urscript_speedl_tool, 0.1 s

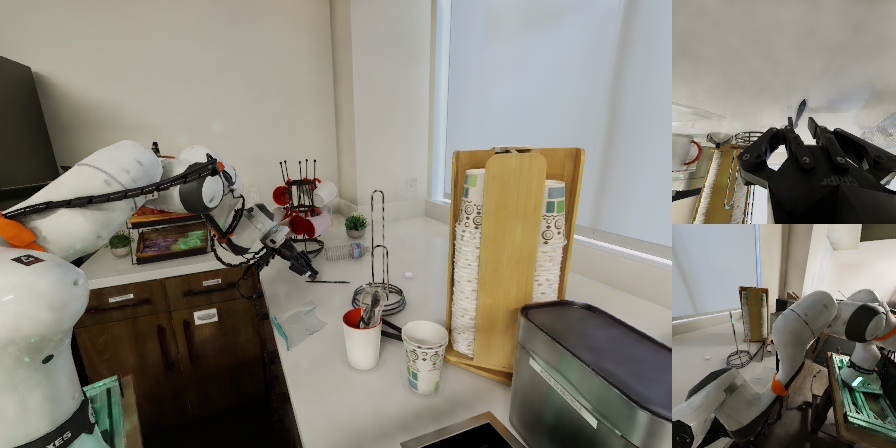R -103 480 1079, 68 73 -10, 15 -1 99, 33. Camera 511, -1 26 96, 100 5 0

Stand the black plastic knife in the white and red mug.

speedl(in_tool([0.018, 0.002, 0.026, 0.00, 0.00, 0.00]), a=5)
rq_move(164)
